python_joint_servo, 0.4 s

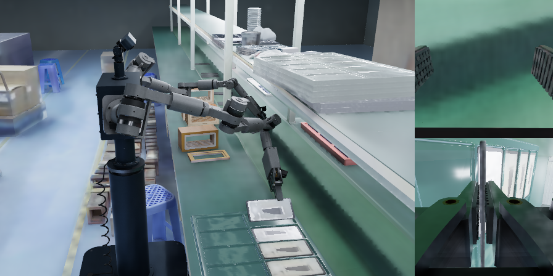R joints -15 93 30 -29 28 114 35, 544 -356 79, 0 -81 -58, 0 -58 81, 4. L joints 38 60 -61 -64 -58 55 -10, 729 441 91, 61 -27 -75, -32 -95 8, 79. Camera 87 -1704 829, 13 93 -34, 99 -13 0
right.servo_j([-0.256, 1.622, 0.518, -0.514, 0.494, 1.985, 0.616])
right.gripper.move(0.004)
left.servo_j([0.661, 1.045, -1.069, -1.121, -1.011, 0.968, -0.167])
left.gripper.move(0.079)

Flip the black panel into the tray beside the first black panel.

right.gripper.move(0.000)
left.servo_j([0.829, 0.913, -1.200, -1.156, -1.108, 0.985, 0.013])
left.gripper.move(0.081)
